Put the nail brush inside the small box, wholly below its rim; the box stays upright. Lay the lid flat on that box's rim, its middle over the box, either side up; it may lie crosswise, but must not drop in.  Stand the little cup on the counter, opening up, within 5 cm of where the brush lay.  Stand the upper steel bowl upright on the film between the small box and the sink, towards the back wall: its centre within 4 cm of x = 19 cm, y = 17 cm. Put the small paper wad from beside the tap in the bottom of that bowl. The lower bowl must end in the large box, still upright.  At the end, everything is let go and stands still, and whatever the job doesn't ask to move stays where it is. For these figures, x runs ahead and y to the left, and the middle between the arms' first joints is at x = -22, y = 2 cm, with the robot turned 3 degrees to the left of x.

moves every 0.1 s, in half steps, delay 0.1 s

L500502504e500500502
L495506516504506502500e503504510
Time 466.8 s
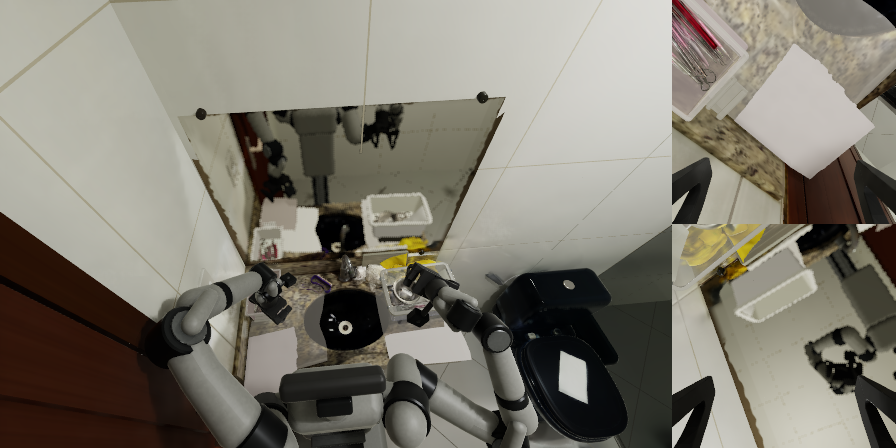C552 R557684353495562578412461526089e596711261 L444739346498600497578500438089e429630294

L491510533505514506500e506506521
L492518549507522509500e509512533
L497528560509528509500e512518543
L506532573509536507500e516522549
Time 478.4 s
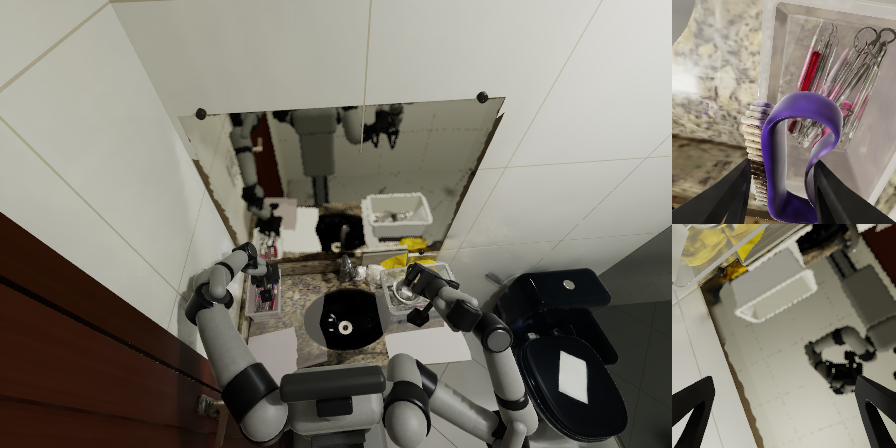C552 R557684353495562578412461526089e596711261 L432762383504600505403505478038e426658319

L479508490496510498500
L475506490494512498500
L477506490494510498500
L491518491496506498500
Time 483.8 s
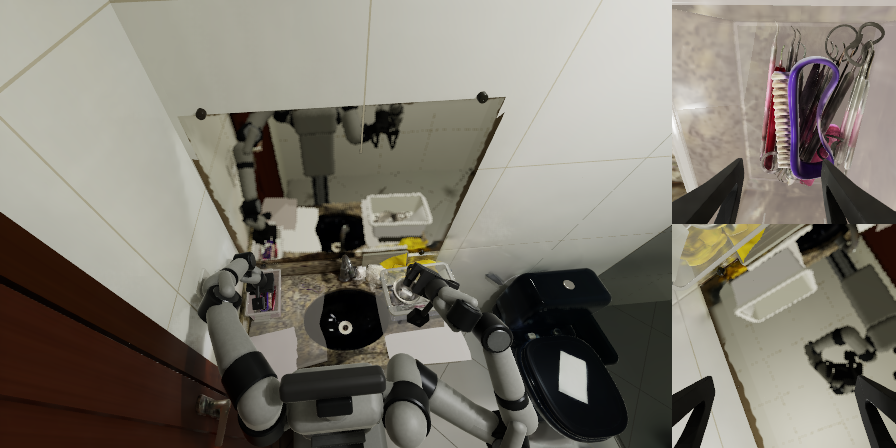C552 R557684353495562578412461526089e596711261 L425776382507600502401507490048e426670324

L490466497
L492468495
L492480495
L492492495
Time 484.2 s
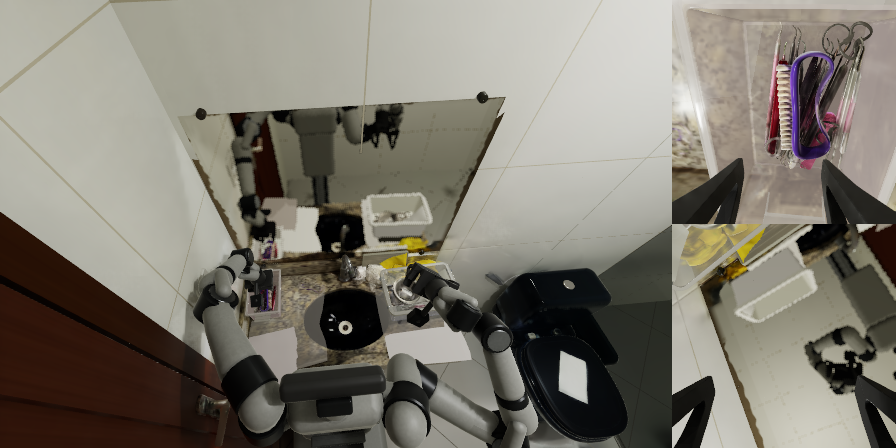C552 R557684353495562578412461526089e596711261 L425771382507600502401507490048e426666323

L493500493
L493500493
L493500493
L493500493
L494500496
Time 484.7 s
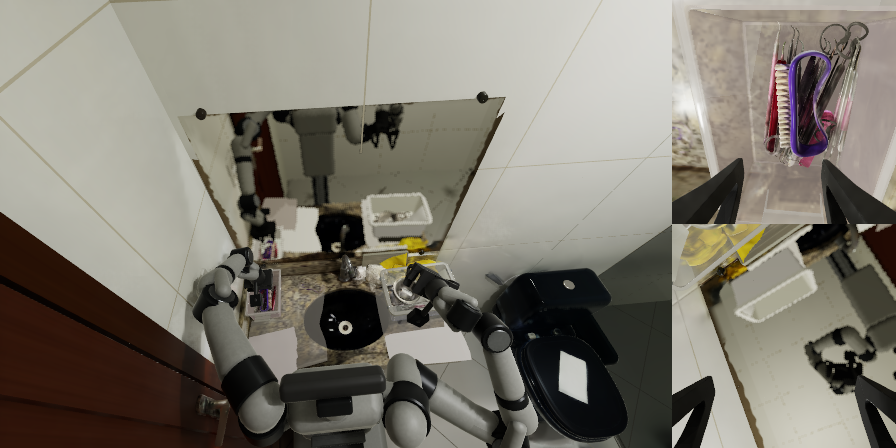C552 R557684353495562578412461526089e596711261 L425770382506600501401506490048e426666323

L496498498
hold
hold
hold
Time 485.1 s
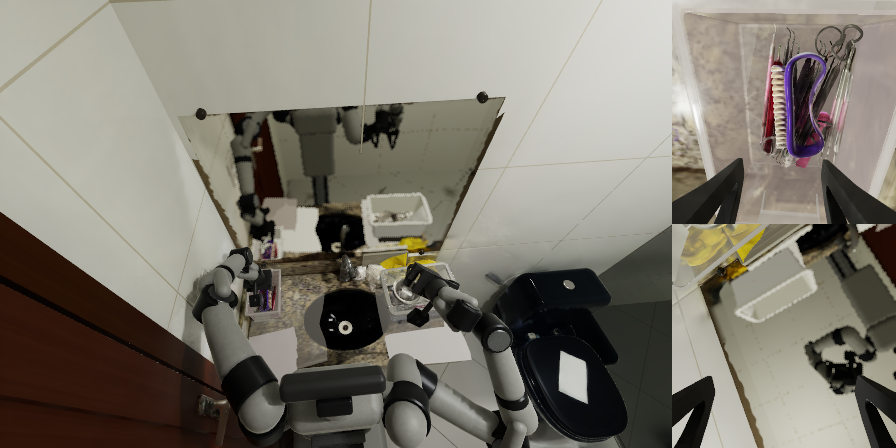C552 R557684353495562578412461526089e596711261 L424770381506600501401506489048e426665323

hold
L500498502500498500500e500498500
L497490508502494502500e502494498
L497476518504490504500e502486496
L496460530507486507500e504480496
L495448536507482507500e506474495
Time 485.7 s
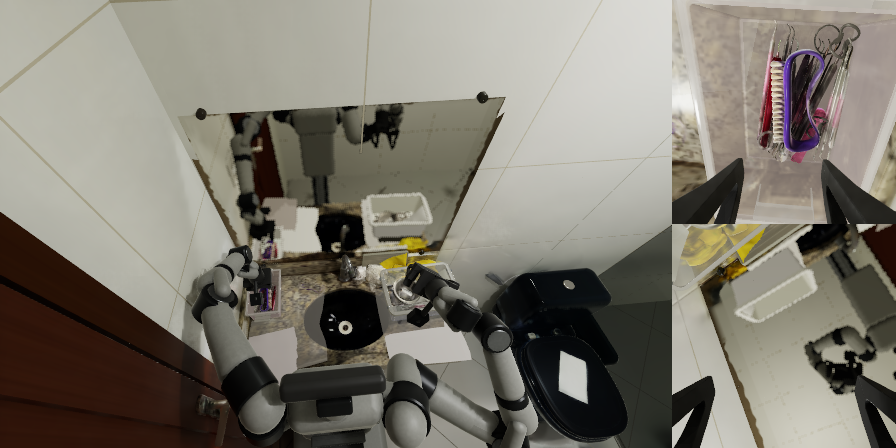C552 R557684353495562578412461526089e596711261 L424767382503600502401503484048e426664322

L497434542509478509500e509468493
L499426540507476509500e509464491
L507414541507474507500e511462489
L509406539508474505500e513460487
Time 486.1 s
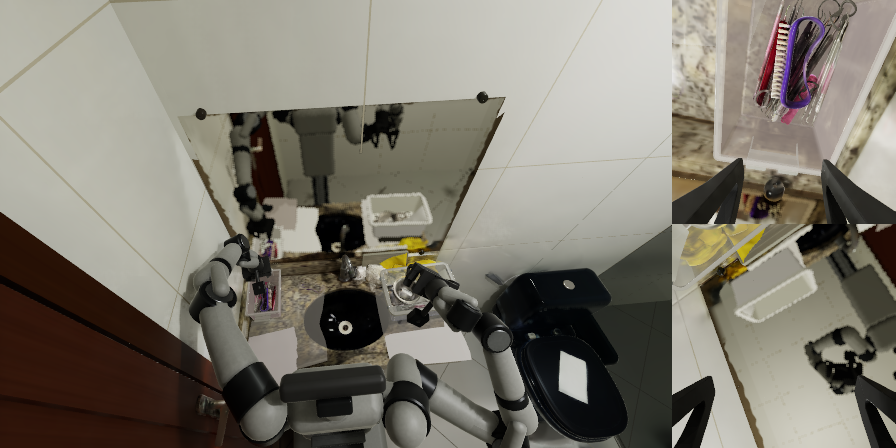C552 R557684353495562578412461526089e596711261 L423755388496600505405498468048e428657320

L511400535506474502500e513458485
L516394527504474502500e513458483
L524392522502478500500e514458481
L527390516502480498500e516458479
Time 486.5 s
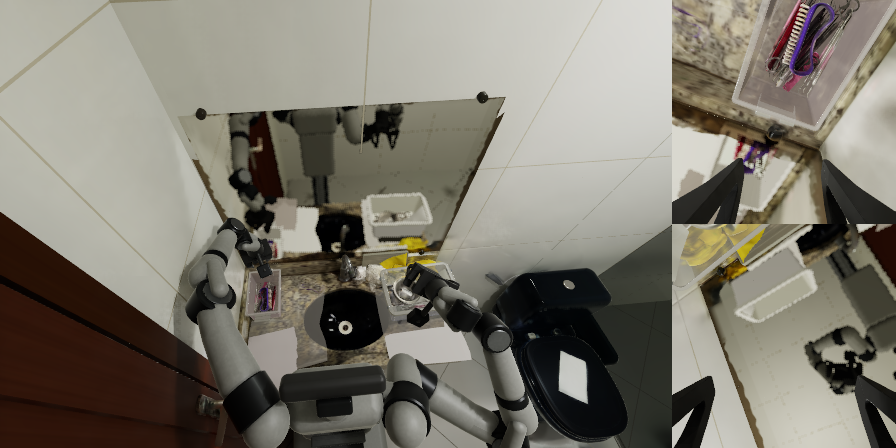C552 R557684353495562578412461526089e596711261 L426736393493600505413496451048e430649317

L529390508500482496500e516460477
L532392503500484496500e516462477
L532400499498488496500e514466477
L531406495498490496500e514470479
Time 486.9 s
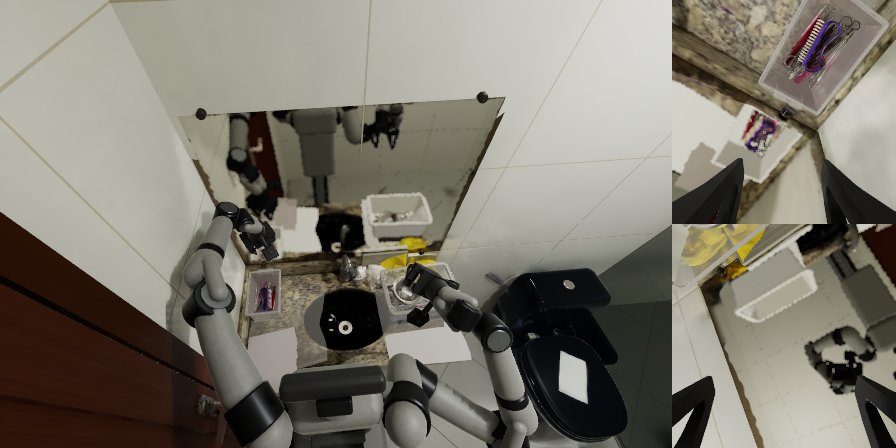C552 R557684353495562578412461526089e596711261 L433712393495600502420498440048e433641312

L529414492499492494500e512474481
L529424492499496494500e511478483
L521440492e509482487
L518456496500500496500e507488489
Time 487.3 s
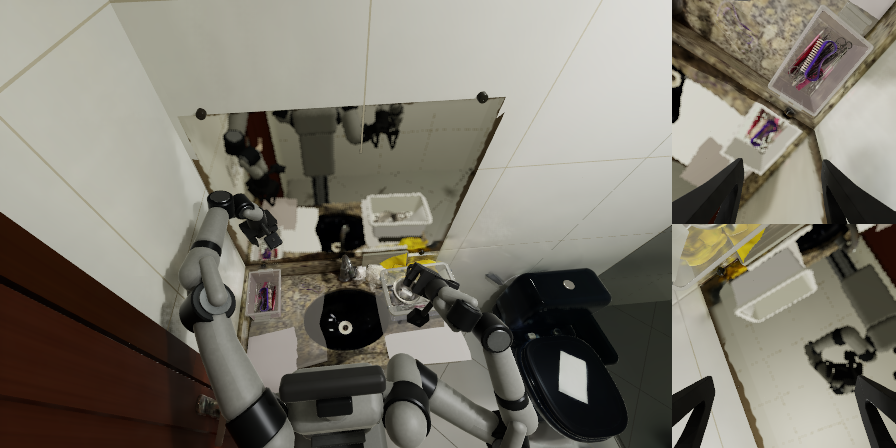C552 R557684353495562578412461526089e596711261 L438699391499600500423499437048e435637309

L512470497e504492494
L506486500e502496498
L502494502
hold
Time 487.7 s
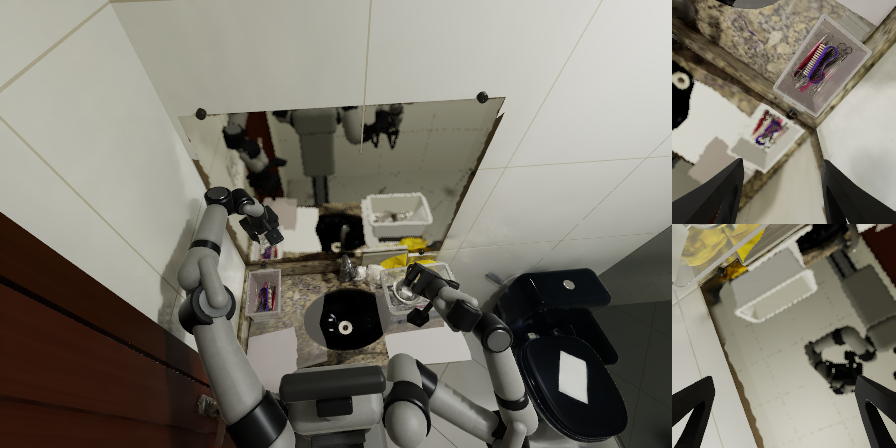C552 R557684353495562578412461526089e596711261 L440694390500600500423500437048e436635308

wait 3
R500500502e500500500
R501500506500500504500e502500504
R501500510497502508500e503500508
R503498518497504512500e505500512
R504496524497504516500e506500519
